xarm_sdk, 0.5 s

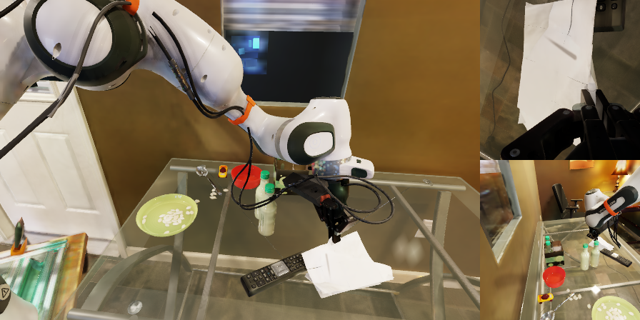R 734 -77 71, 4 -28 -96, 4 96 -28, 9. Camera 333 -388 546, 35 80 -50, 92 -39 1
arm.set_servo_cartesian([733.8, -77.2, 71.3, -163.7, 2.8, 178.4])
arm.set_gripper_position(83)

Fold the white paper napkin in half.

arm.set_servo_cartesian([773.2, -82.1, 42.7, -158.6, 2.7, 181.1])
arm.set_gripper_position(0)
